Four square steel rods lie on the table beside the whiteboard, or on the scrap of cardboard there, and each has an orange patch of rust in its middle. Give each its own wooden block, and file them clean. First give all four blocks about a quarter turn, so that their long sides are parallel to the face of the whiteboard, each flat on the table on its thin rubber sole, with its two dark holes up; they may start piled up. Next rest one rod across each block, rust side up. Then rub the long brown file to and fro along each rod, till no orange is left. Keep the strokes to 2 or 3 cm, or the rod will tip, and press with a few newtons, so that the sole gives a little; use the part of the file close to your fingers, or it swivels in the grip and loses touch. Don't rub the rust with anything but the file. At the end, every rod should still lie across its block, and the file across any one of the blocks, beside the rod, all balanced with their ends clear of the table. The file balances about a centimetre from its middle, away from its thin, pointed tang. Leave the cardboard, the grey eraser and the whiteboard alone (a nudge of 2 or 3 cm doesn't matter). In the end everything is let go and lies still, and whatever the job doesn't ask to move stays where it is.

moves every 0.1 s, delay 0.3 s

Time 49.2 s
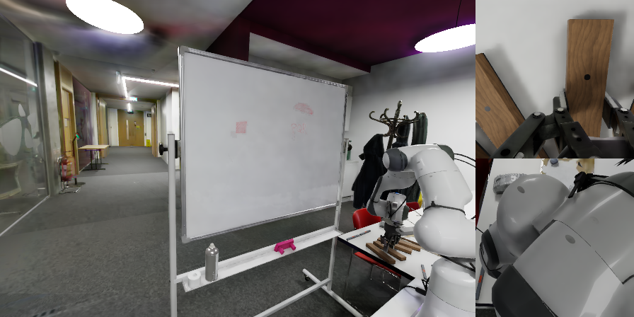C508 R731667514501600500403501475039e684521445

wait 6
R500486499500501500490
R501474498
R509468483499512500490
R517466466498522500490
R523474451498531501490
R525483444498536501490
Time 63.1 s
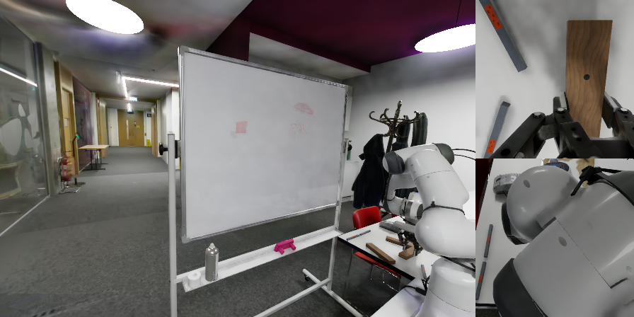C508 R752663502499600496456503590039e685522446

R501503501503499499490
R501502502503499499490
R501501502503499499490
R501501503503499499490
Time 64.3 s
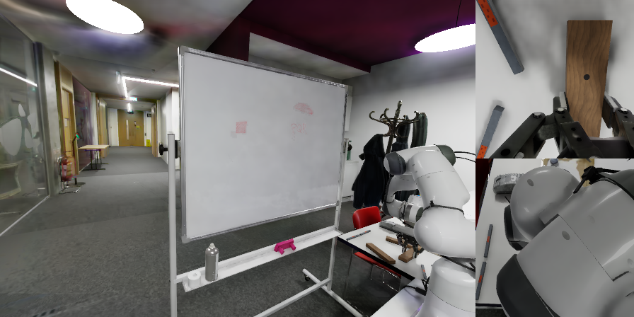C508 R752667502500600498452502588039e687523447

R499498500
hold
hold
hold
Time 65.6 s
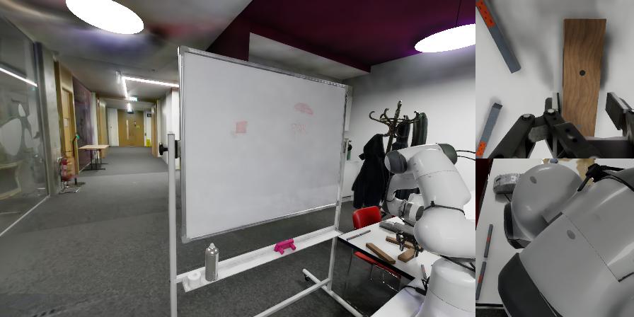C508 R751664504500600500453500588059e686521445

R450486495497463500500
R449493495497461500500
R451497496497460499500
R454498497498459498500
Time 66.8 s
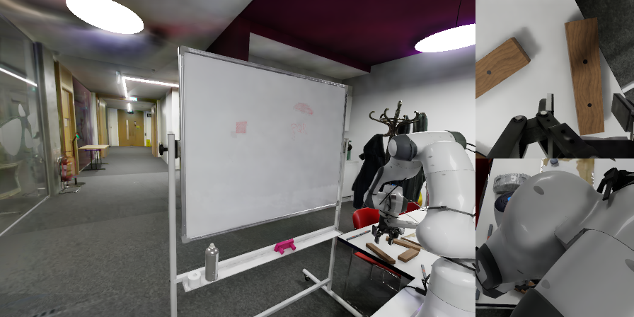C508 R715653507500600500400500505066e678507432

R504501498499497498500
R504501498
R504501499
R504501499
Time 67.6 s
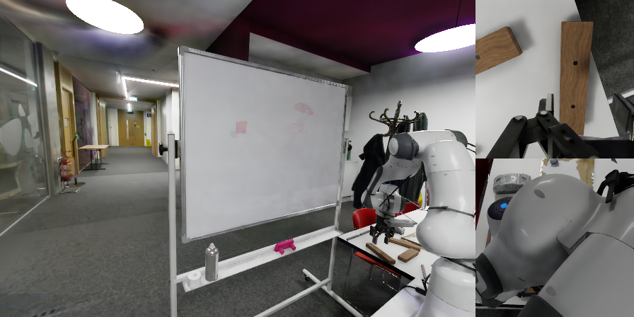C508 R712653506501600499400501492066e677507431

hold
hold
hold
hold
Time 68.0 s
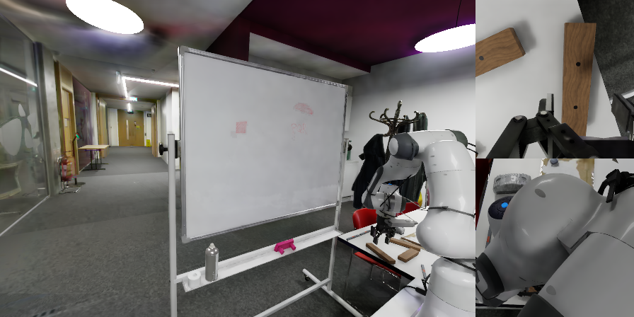C508 R712653506501600499400501491066e677507431

hold
hold
hold
R500513500
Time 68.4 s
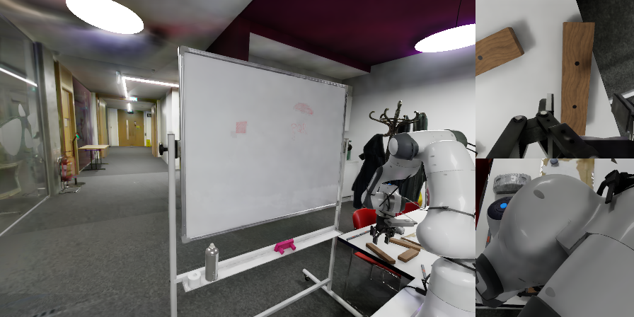C508 R712653506501600499400501492066e677507431

R500525501
R499535501
R498542502
R498536503
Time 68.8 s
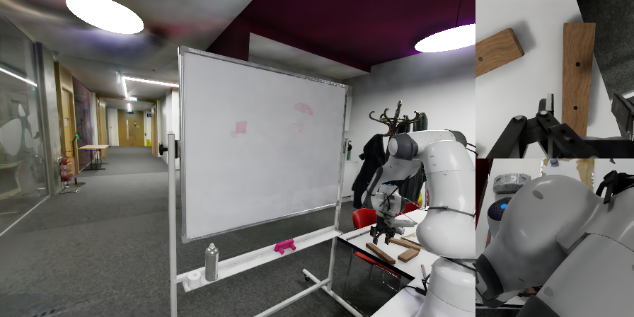C508 R712654506502600499400502492066e677507432

R500528505
R501516507501500503500
R501507509502500503500
R500501509502499503500
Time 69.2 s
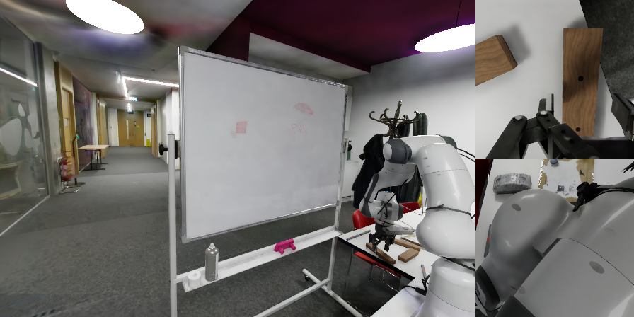C508 R712664504504600497400504493066e677512438

R500500508502499503500
R499500507502499504500
R499500506502499504500
R500500505501499503500
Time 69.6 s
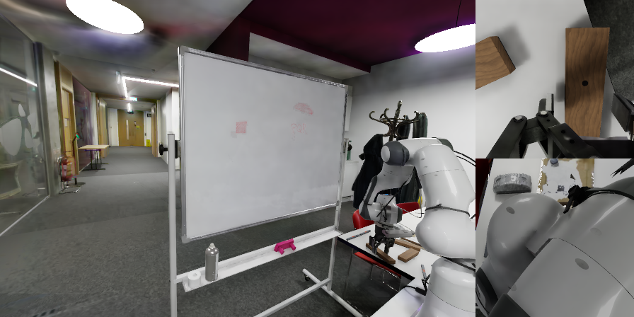C508 R712667504504600497400504494066e677514440

R500500503
hold
R498501500
R498501499
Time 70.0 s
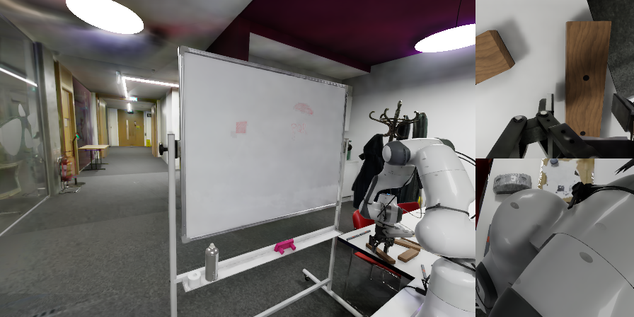C508 R712667506502600499400502494066e678514440

hold
hold
hold
hold
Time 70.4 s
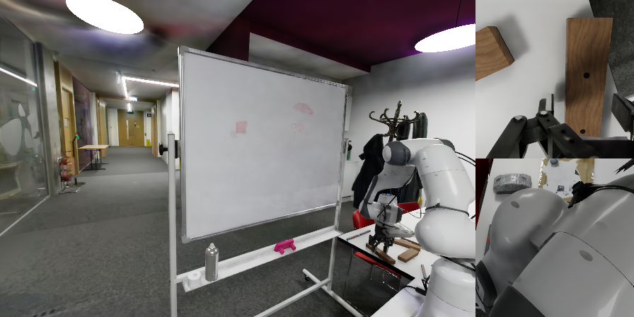C508 R712667506501600500400501493066e679514440

hold
hold
R501499499500500500460
R501499499500500500460
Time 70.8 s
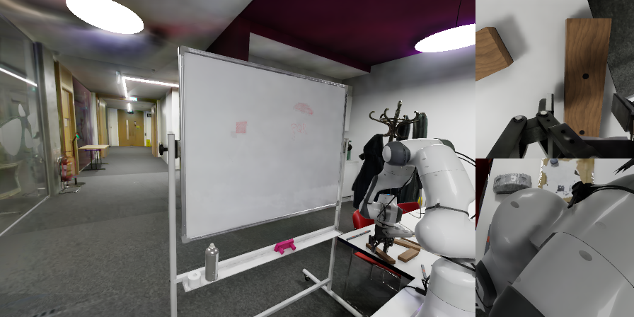C508 R712667506501600499400501493066e679515440

R501499499500500500460
R501499499500500500460
R500499500500500500460
R500499500500500500461
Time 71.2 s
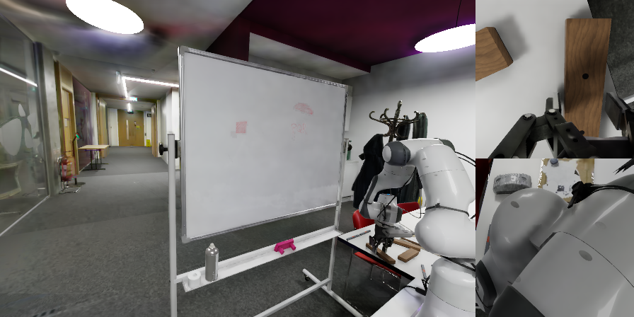C508 R712667506501600499400501493049e679515440

R500499500500500500461
R500499500500500500461
hold
hold
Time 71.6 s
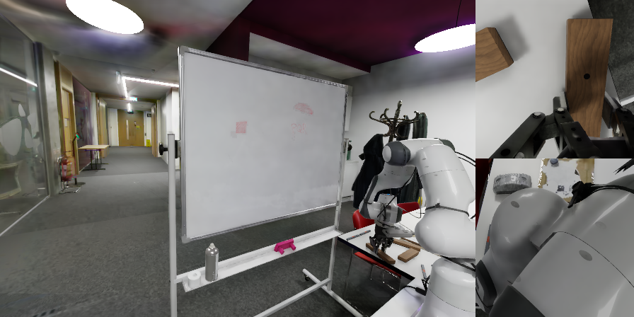C508 R712667506501600499400501493039e679514440

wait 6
R500487500
R500474500500501500490
R504467505500514499490
R506464508500527499490
R508472511500537499490
R509482513500543499490
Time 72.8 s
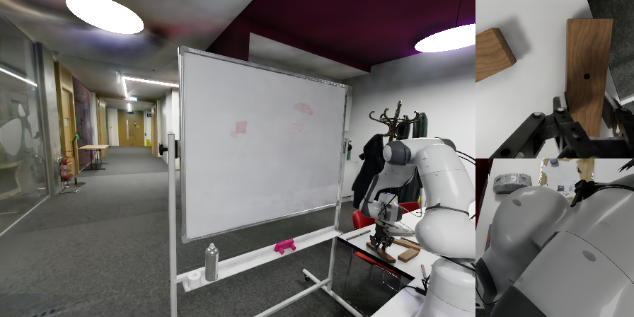C508 R713665506500600499400500495039e678513439

R510492514500546499490
R511499514499547499490
R512505516499548499490
R513510517498548498490
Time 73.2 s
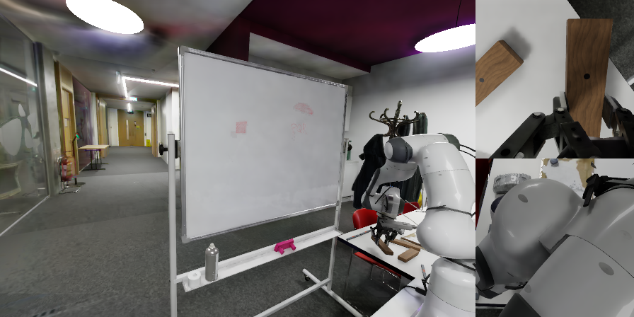C508 R716656509500600499404500528039e677510436

R514519517498545498490
R513526517498542498490
R510531513498530498490
R508533509498519497490
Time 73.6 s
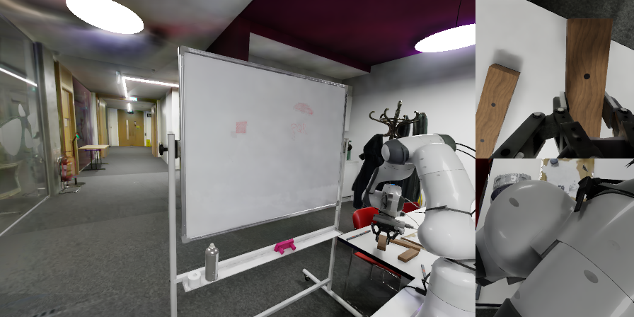C508 R719654513498600500427499568039e675512438

R506530505498511497490
R504526505499507497490
R503518505500505498490
R502513506501504498490
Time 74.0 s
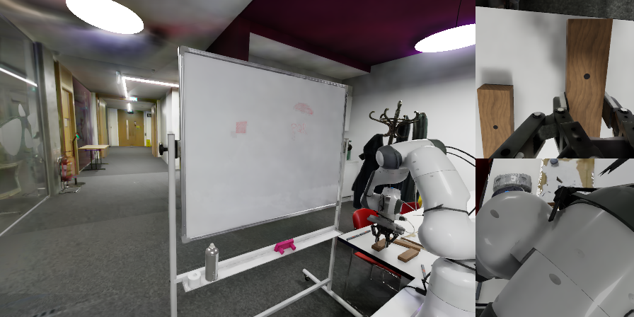C508 R721661515497600499448500585039e674517443

R502509506501504498490
R503507505501503498490
R503507504501503497490
R503507504501503498490
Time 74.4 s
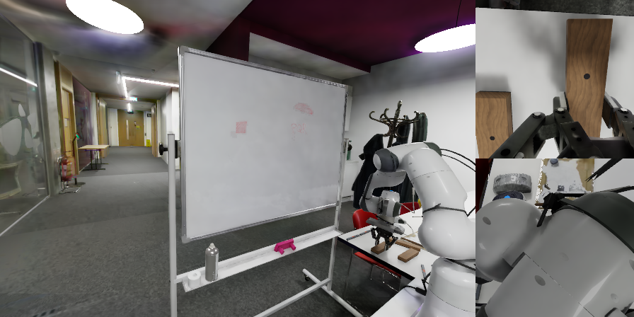C508 R721665515497600497450501587039e674520446

R503507503501503498490
R502505502
R502503501
hold
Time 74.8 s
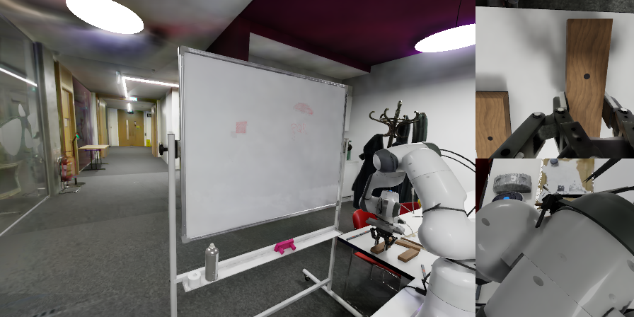C508 R722665516498600498451501587039e674521447

hold
R501498500
hold
hold
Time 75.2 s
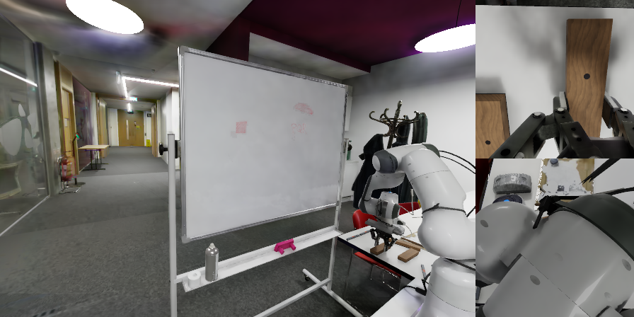C508 R722667516500600499453501588039e674522447

R499499499
R499499499
R499499499
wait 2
R499494499500499500527
R499490499500499500527
R501476499500501500527
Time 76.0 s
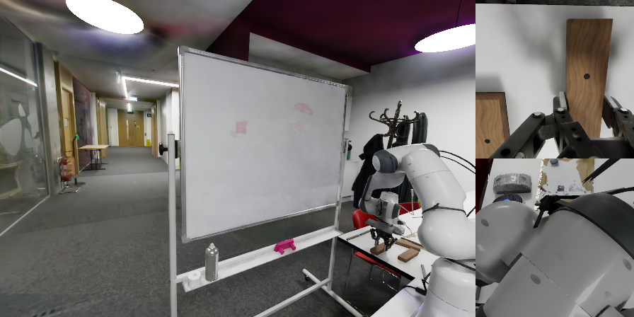C508 R722667517499600499453501588039e674522447

R502464499499502500520
R517462502499515501511
R529465505499526501500
R541476510498535501500
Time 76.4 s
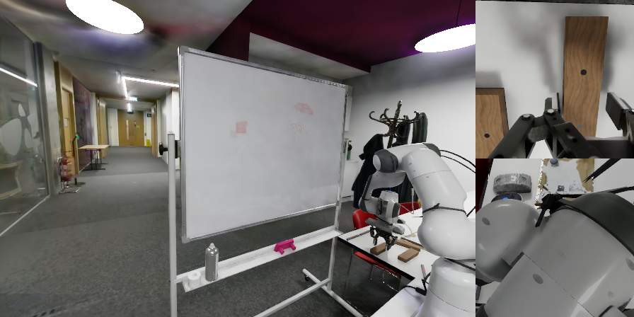C508 R723664518500600500453501588059e674521447

R548487513498540501500
R550497517498542501500
R552504520498543501500
R553508523498543501500
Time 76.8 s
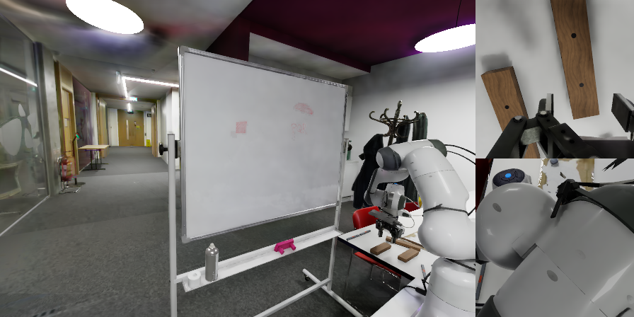C508 R732654520500600500476500597066e676518444

R554508525498543501500
R554508526499543501500
R553507527499543501500
R546506525499538501500
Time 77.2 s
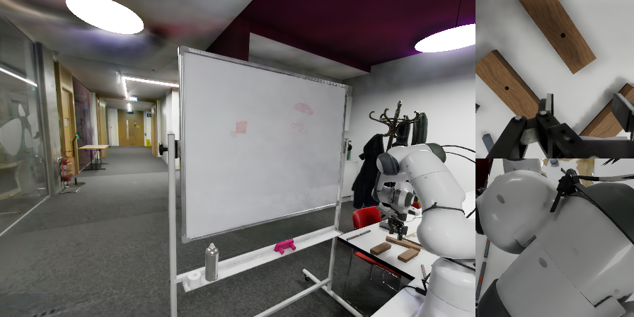C508 R748651523500600500520500598066e680524448

R538506523499532502500
R523507518499520502500
R510507514499511501500
R501506511499505501500
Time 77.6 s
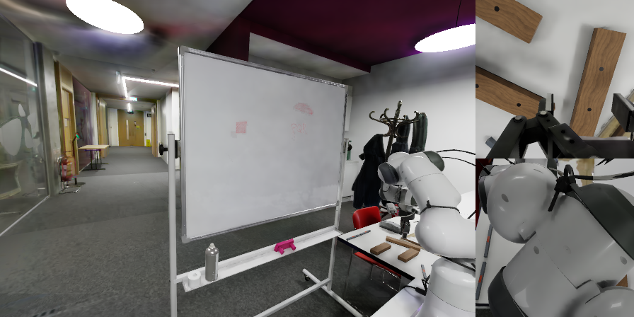C508 R764651528500600501559500581066e686533454

R496504509
R495503507
R495502505
R497502504
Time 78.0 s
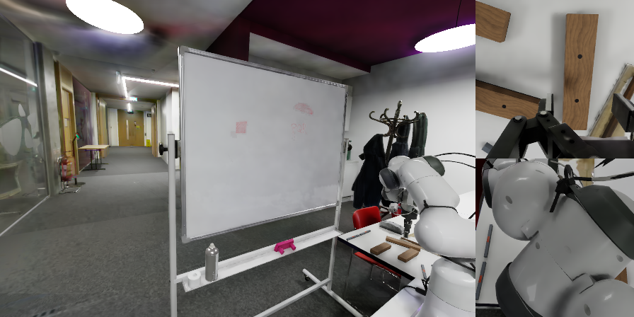C508 R769652531500600500568500573066e690538456

R498502502
R499502501
hold
hold
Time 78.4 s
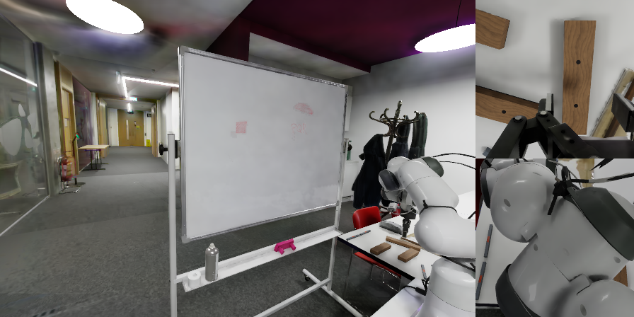C508 R768653532498600500569501572066e689540456

hold
hold
hold
hold
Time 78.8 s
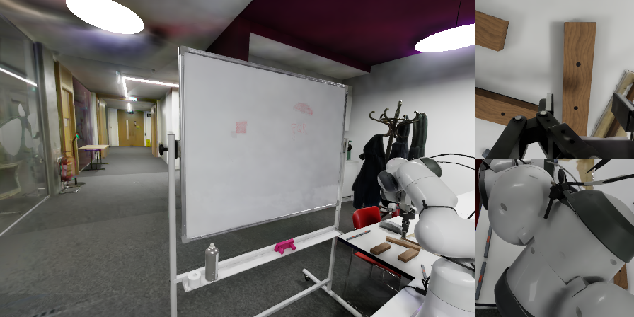C508 R768653533499600500569501572066e689541457

hold
R499511500
R499523500
R499533500
R500541501
R503536503
R505528505
R507516506
R507507507503500499500
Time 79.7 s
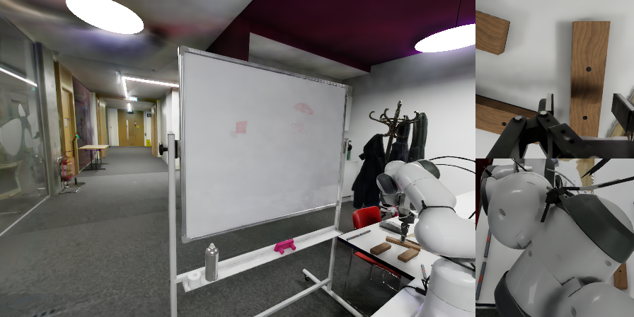C508 R767661531498600498570503572066e689544458

R506503508503500500500
R505501507503500500500
R504502506
R504503505
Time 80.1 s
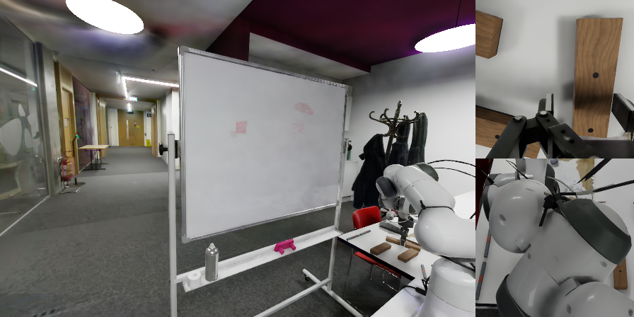C508 R767666531498600497570503572066e690548459

R503503504
R503502503
R502501501
hold
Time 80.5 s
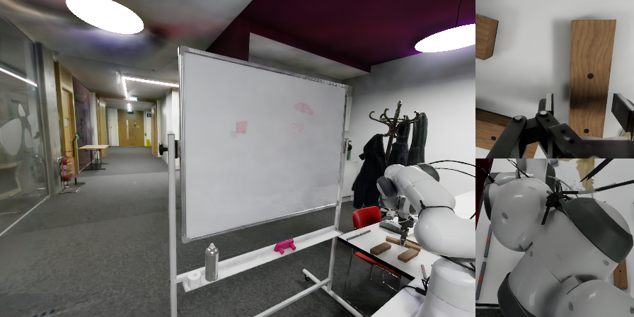C508 R767666532498600499570503571066e691548459

hold
hold
hold
hold
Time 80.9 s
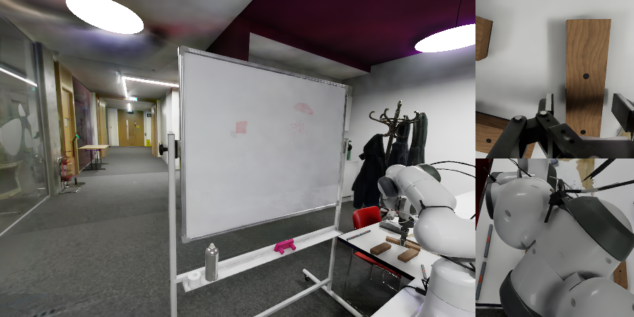C508 R768667533498600500570502571066e692548459

R500500499500499499460
R500500499500499499460
R500500499499499499460
R499500498499499500460
R499500498499499500460
R499500499499500500461
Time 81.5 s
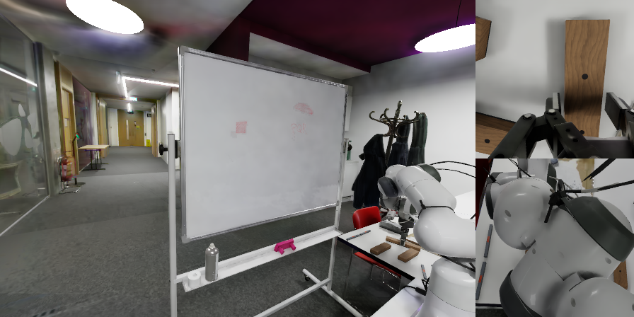C508 R768667533498600500570501571049e692548459

R499500499499500500461
R499500499499500500461
hold
hold
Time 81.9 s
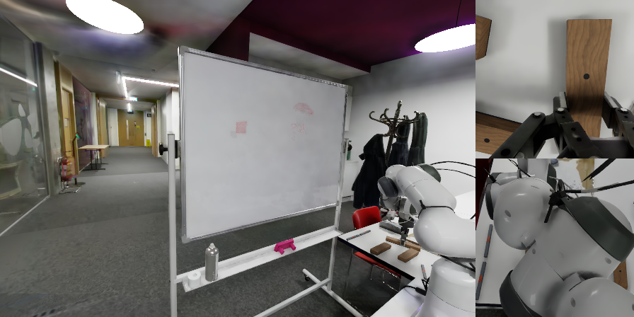C508 R768667533498600500570501572039e692548459

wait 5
R499499499
R499486500500499500490
R498472500500498500490
R493466507500484500490
R486462514501471501490
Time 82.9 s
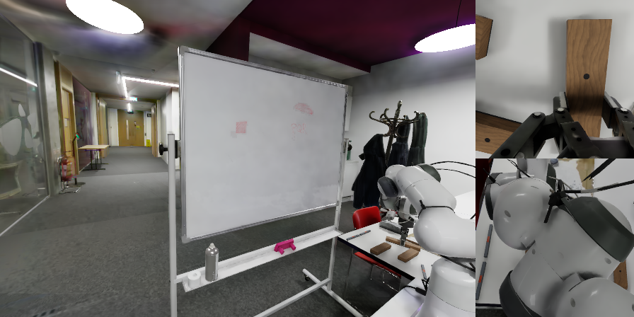C508 R768667533498600500569501572039e691548459

R480467520502460502490
R477475523502455503490
R477484523502452503490
R478490524502451503490
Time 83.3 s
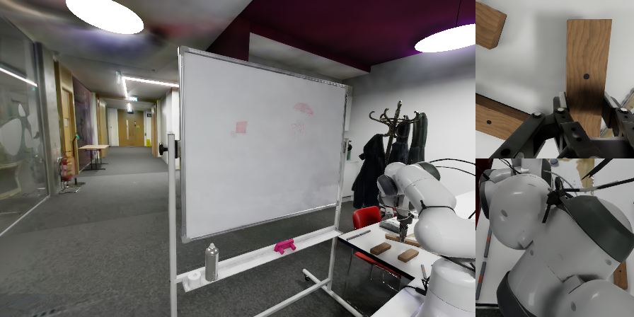C508 R767661534500600497556502583039e690546459

R480494524502451503490
R482495525502451503490
R484500524502453503490
R485506524502454503490
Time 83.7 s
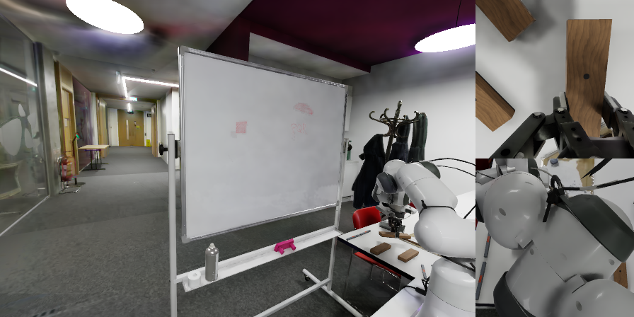C508 R760658541501600496512504599039e689544458

R491514519502466503490
R497521515503478502490
R502521511503488502490
R505518510503493501490
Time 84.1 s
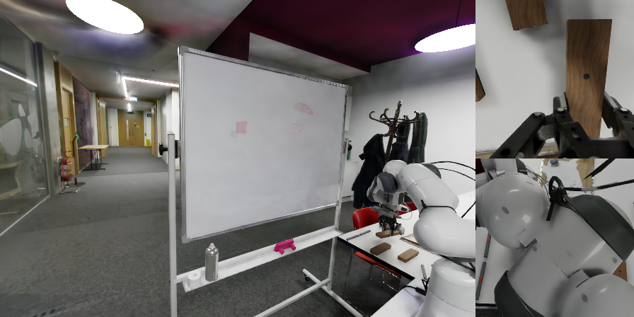C508 R754658546501600496470504595039e690545458

R507509511504496500490
R506502512504497500490
R505498512505497500490
R505498510504498500490
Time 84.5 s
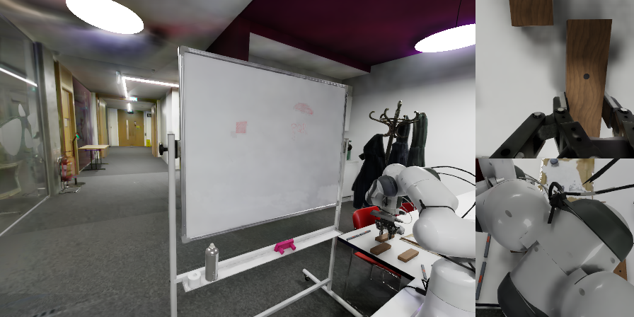C508 R752666547499600494455505589039e692550459

R505498509504498500490
R505498510504498500490
R504498508504498500490
R503499506
